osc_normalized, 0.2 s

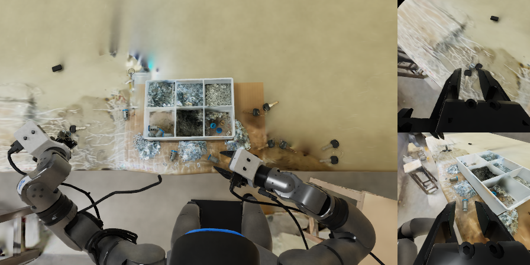R 221 -6 49, 35 82 -45, 91 -41 -3, 34. L 275 413 62, 54 45 -71, 65 -76 0, 30. Camera 150 6 701, 21 6 -97, 1 -100 -6

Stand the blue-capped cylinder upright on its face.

[0.007, 0.028, -0.022, -0.014, 0.008, -0.011, 0.18, 0.000, 0.000, 0.000, 0.000, 0.000, 0.000, 0.28]
